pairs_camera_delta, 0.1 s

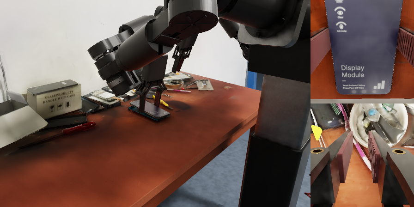R 98 -161 1298, -26 77 58, 66 -30 69, 19. L -23 18 1109, -12 91 39, 70 -20 69, 74. Camera 478, 0 -92 -40

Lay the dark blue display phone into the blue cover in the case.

R: position x=+0 y=+0 z=+0 grip=+2 | L: position x=-1 y=+4 z=+0 rotation rx=+0.2 ry=+1.0 rz=-2.4 grip=-4
